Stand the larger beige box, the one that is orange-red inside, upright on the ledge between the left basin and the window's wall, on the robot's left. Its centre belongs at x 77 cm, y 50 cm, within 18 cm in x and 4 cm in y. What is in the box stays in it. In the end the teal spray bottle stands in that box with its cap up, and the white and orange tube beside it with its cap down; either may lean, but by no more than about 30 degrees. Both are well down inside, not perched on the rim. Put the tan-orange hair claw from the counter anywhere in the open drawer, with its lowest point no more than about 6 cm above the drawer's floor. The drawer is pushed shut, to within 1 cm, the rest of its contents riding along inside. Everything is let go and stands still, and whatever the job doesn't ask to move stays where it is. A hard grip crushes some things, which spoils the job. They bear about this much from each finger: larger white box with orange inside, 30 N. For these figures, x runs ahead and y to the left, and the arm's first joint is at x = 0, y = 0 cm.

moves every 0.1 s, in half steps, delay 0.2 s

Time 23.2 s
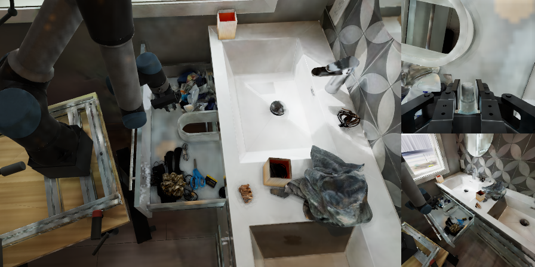C563 R472731404519598501407518468019

R522356542482464471490
R523368555476452462490
R527376562472444458490
R528388569471440453490
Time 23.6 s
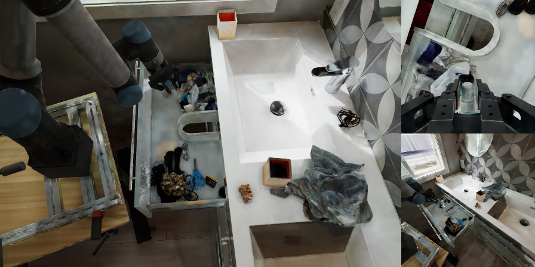C563 R477702412540592496424531443019

R529392571470440452490
R528394572471440451490
R528394572470438452490
R526396571471440453490
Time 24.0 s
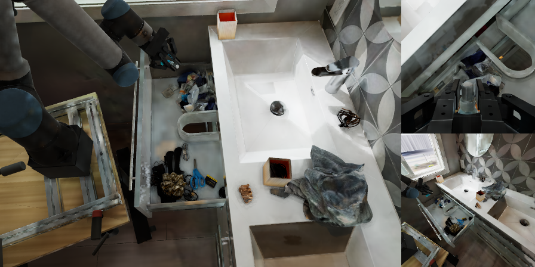C563 R482682425566575501463534414019

R526398571471440453490
R531400567471440453490
R535402563470440452490
R540416550472444458490
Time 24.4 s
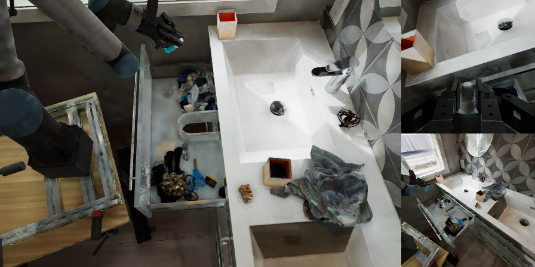C563 R487663438582554519508521403019

R545430540475450461490
R537454523483466472490
R528470515488478481490
R513488505496492493490
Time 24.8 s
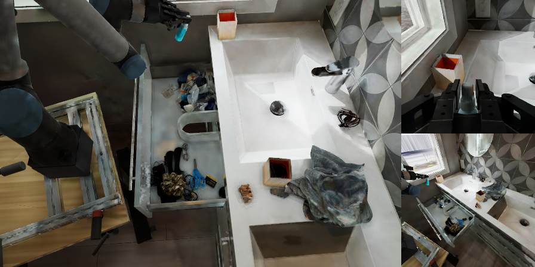C563 R494651445585538536538502408019

R508496503
hold
hold
hold
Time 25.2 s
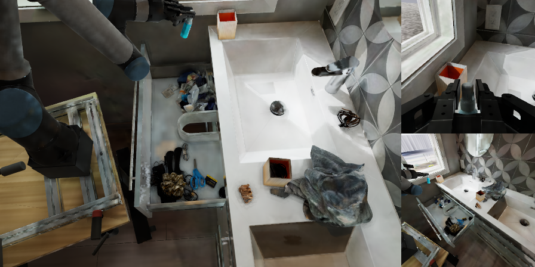C563 R495650445585537538541500409019

hold
R511498506502496496490
R521498514505492493490
R548494538511482482490
R565492554517474474490
R590488575524466461490
